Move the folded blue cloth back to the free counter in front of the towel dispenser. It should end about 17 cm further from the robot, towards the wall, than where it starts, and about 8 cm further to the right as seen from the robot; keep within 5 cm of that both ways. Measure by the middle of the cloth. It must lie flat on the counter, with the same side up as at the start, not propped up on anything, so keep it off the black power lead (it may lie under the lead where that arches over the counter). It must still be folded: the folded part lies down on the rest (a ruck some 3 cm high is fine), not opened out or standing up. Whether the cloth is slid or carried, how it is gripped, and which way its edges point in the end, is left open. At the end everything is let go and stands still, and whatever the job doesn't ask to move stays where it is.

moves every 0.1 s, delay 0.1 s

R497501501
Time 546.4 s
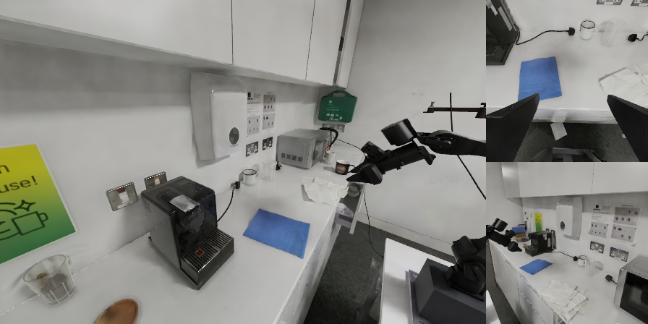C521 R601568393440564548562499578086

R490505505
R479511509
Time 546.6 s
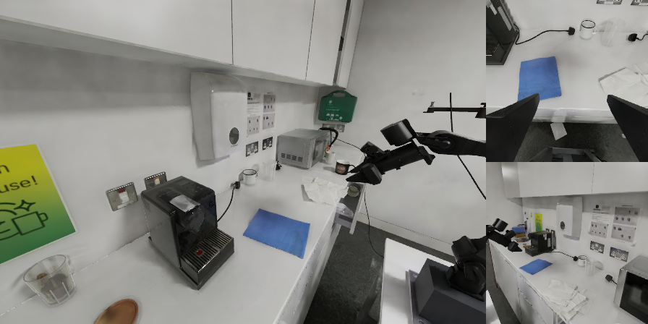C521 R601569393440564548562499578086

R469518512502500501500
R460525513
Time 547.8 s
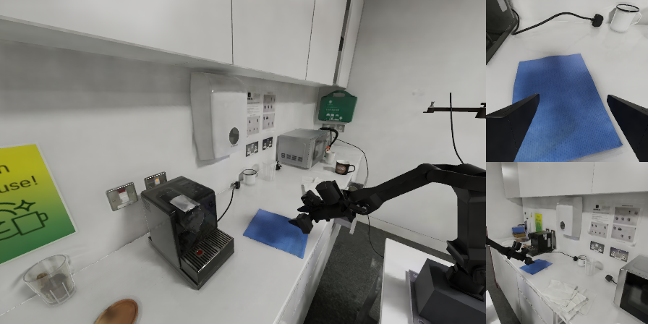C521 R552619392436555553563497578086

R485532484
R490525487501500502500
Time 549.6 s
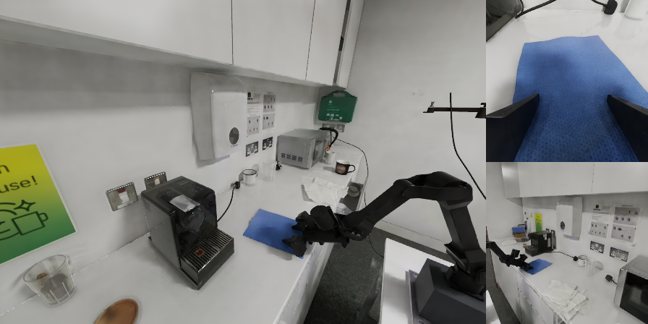C521 R547632387435553554563498578086

R500505500
R500500500
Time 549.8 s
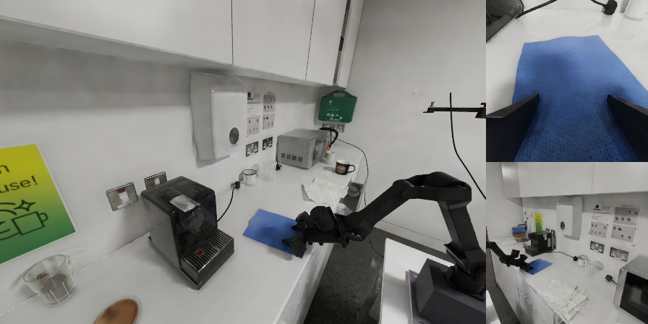C521 R547632387434552555563498578086

hold
hold
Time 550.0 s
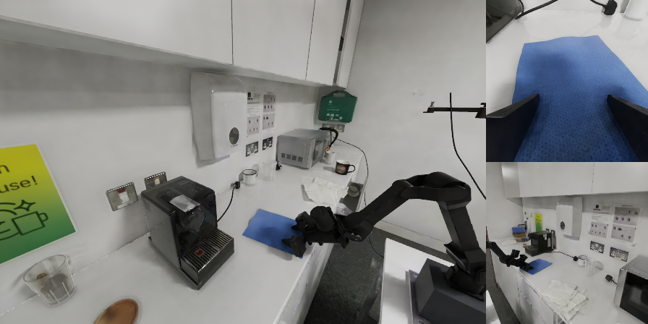C521 R547632387434552555563498578086

R500502500
R500502500
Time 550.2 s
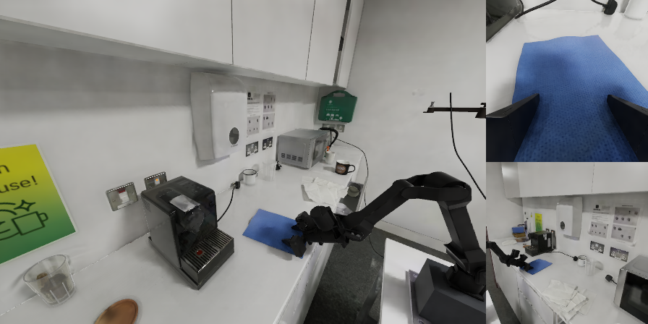C521 R547632387435552554563498578086

R499502502
R499504504
R497504509
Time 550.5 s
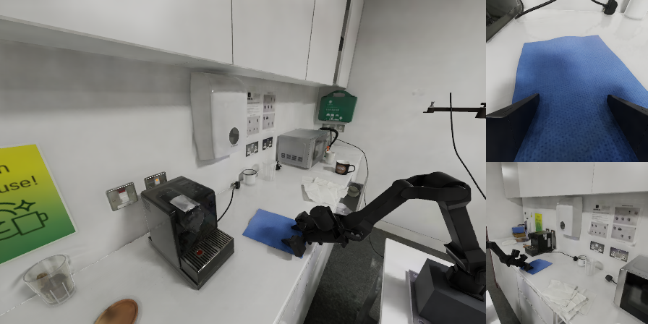C521 R547632387434552554563498578086

R495503512
R495502514
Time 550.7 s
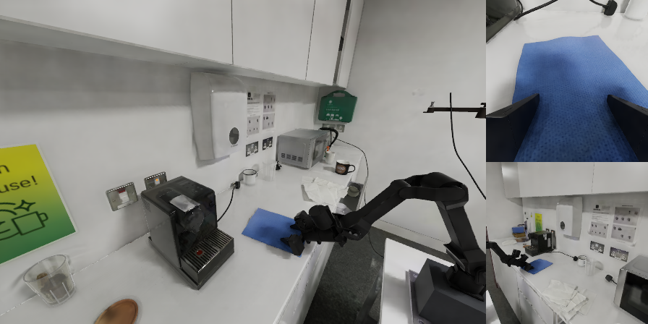C521 R545632390434552554563499578086

R497503509
R498502509
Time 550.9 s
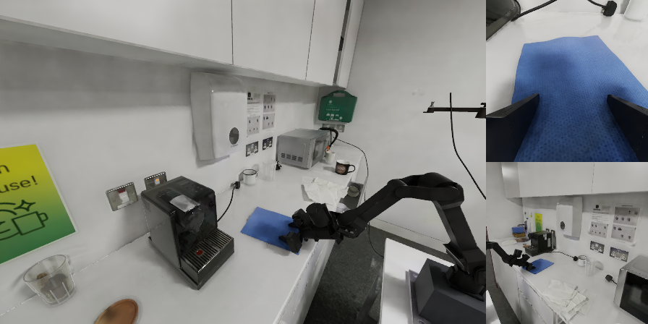C521 R545632391434552554563498578086

R497502511
R496502514
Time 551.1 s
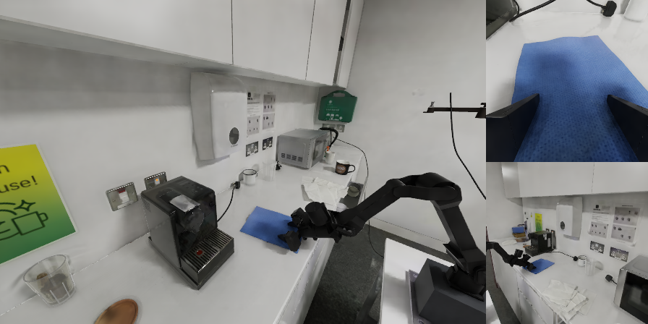C521 R544632393434552554563498578086

R495501514
R495502514
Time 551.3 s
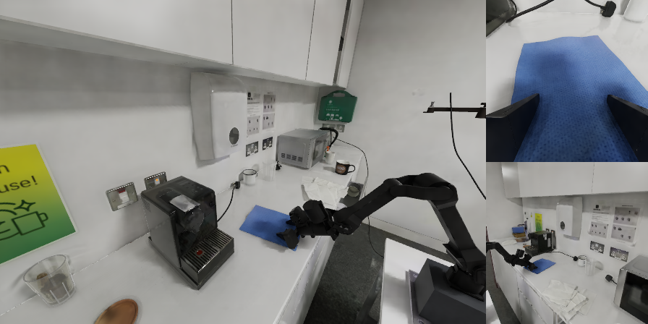C521 R543632396434552554563498578086

R495502514
R495502514
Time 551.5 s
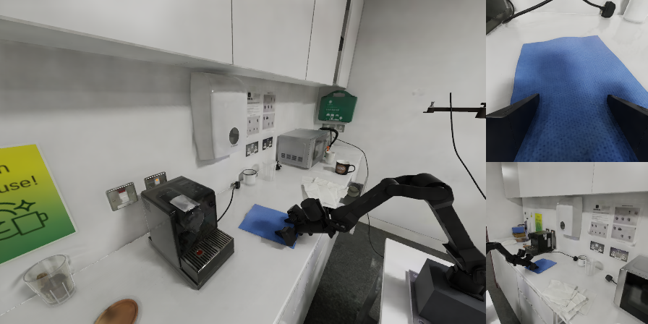C521 R542632398434552554563498578086

R496502513
R495502513
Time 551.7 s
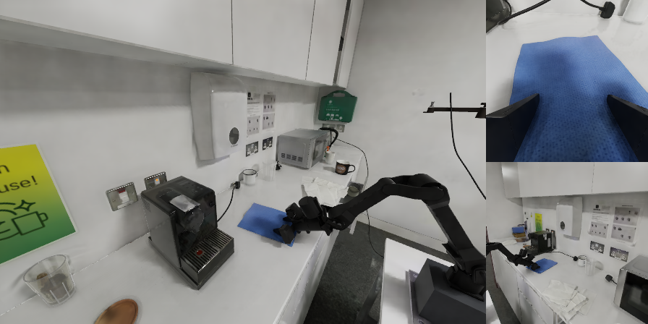C521 R540632402434552554563498578086

R495502513
R495503514
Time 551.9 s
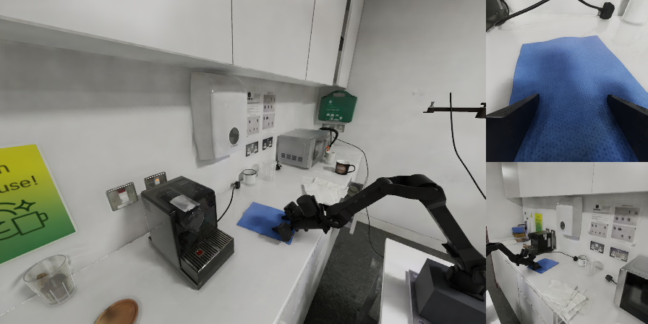C521 R539632404434552555563498577086

R496502513
R496502513
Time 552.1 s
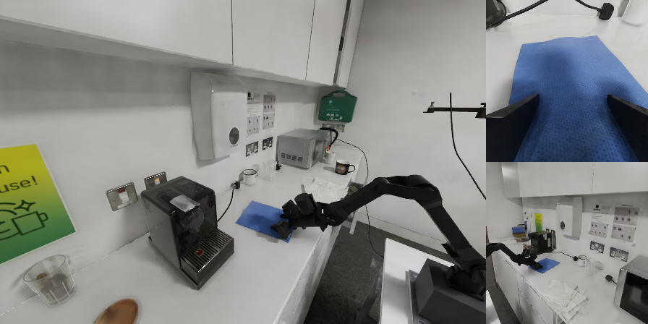C521 R538632407434552555563498577086

R496503513
R495503514
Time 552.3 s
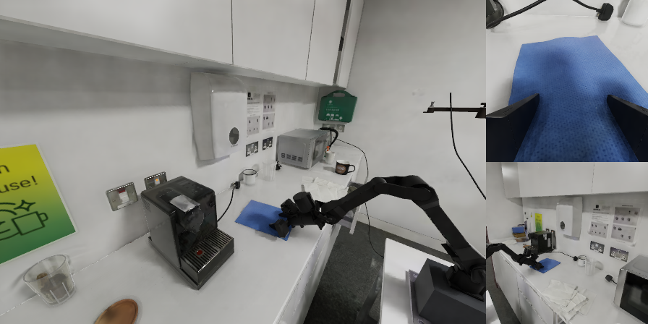C521 R537632409435552555563498577086

R495502513
R495502513
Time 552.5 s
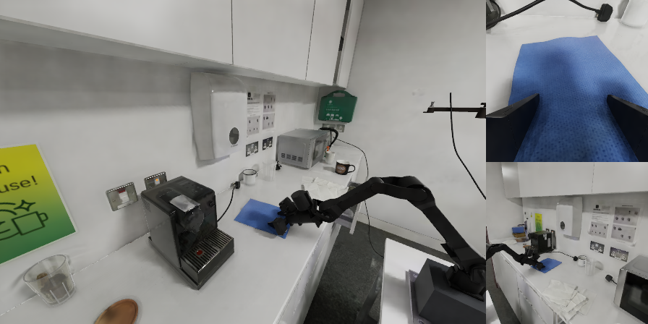C521 R536632412435552555563498577086

R496502514
R495502514
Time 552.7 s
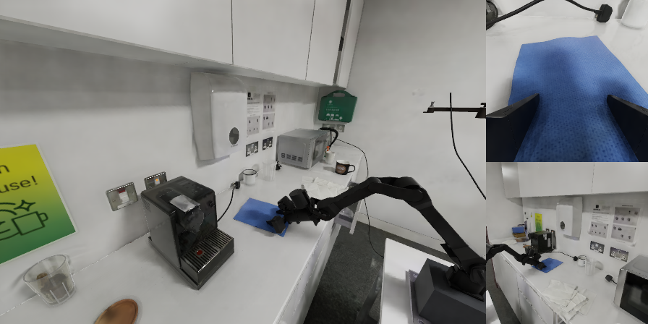C521 R535632415435552554563499577086

R496502513
R495503513
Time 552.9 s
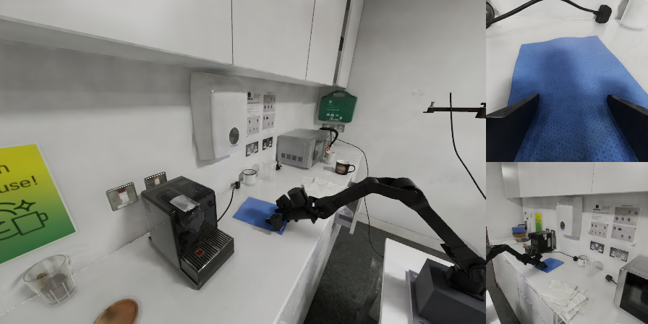C521 R534632418435553554563499577086

R495502514
R495502514
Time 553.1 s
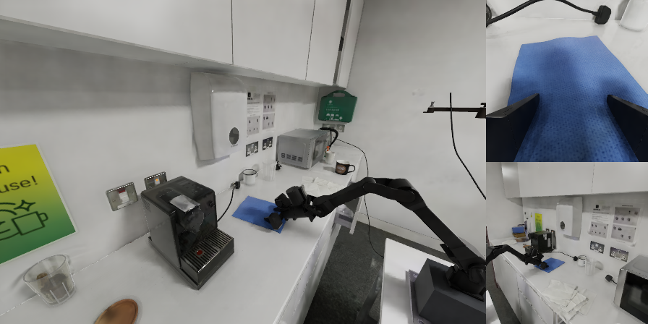C521 R533632420435552554563499577086

R496502513
R495503513
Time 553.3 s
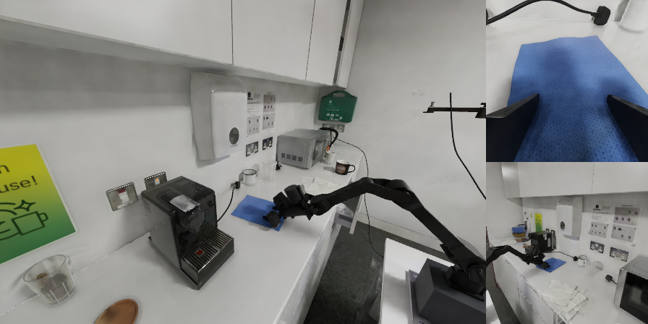C521 R532632422435553554563499577086

R495503514
R495503515
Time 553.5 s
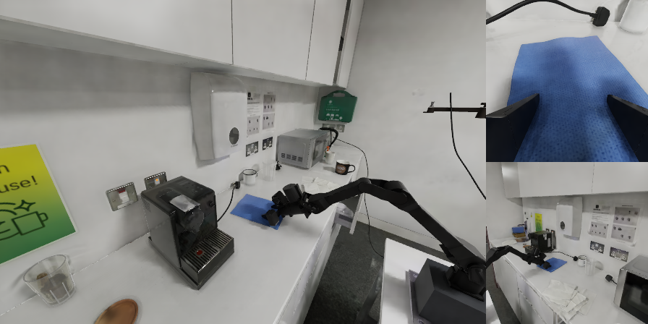C521 R531632425435553554563499577086

R495502513
R495503513
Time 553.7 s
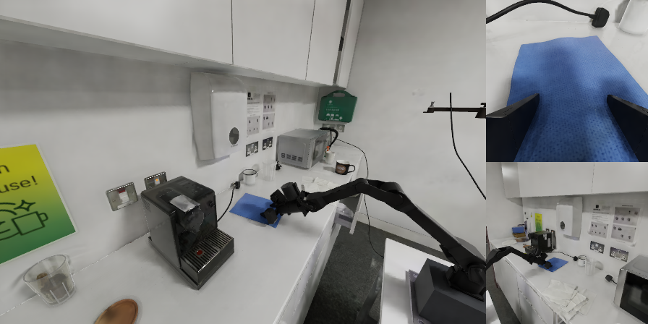C521 R529632428435553554563499577086

R495502514
R495503514
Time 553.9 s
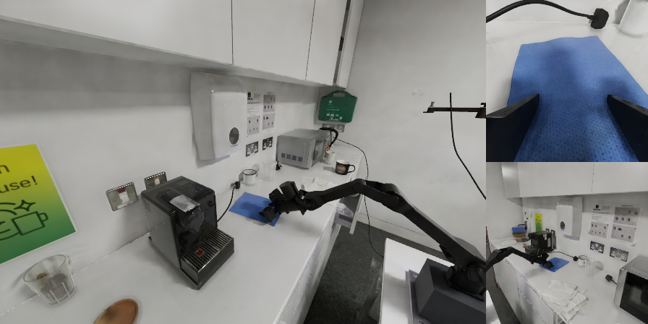C521 R528632430435553554563499577086

R496503513
R498494507
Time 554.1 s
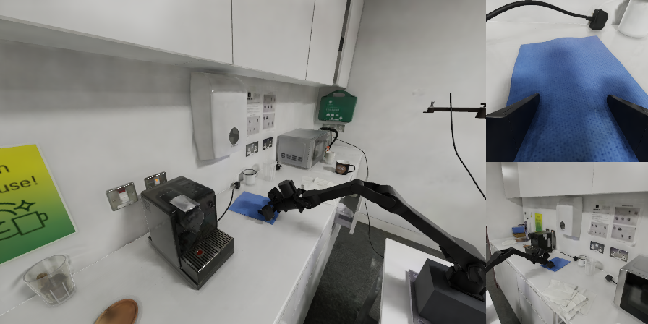C521 R527632433435553554563499577086

R500486503
R505473497
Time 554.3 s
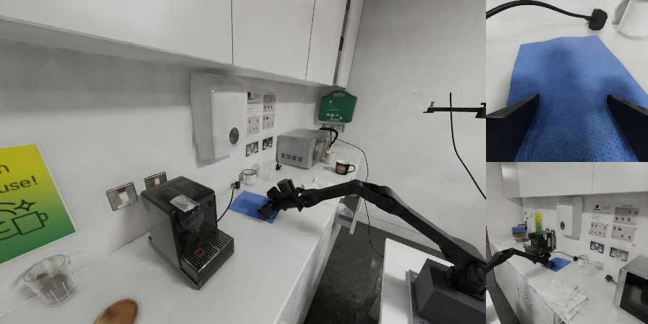C521 R527632434435554554563499577086

R508462494
R515456490
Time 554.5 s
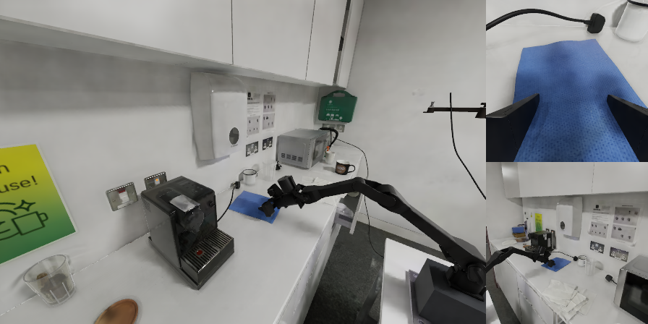C521 R528624433435554554563499577086

R520456488
R522458486
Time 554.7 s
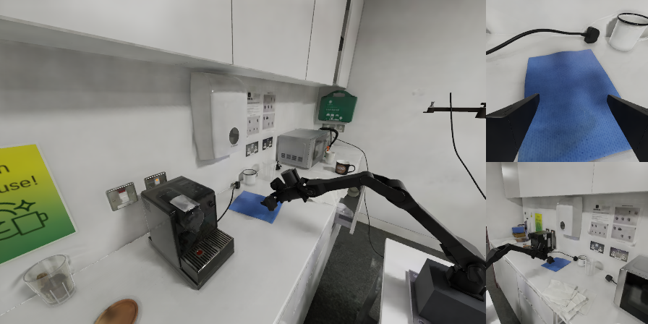C521 R531617432435554554563499577086

R522461485
R513479491
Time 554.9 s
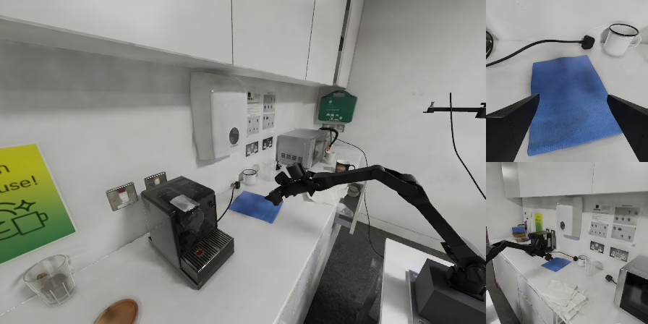C521 R535609429435554554563499577086

R503494499
hold
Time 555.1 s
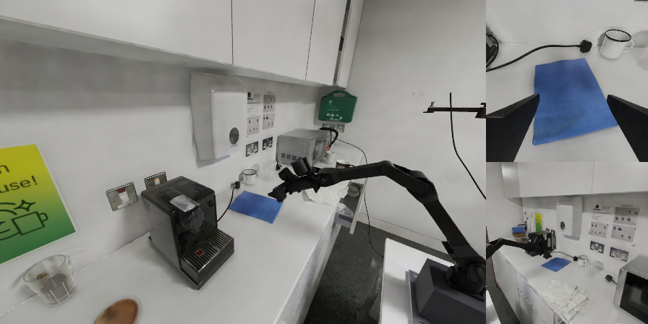C521 R537605428435554554563499577086

hold
R500500500
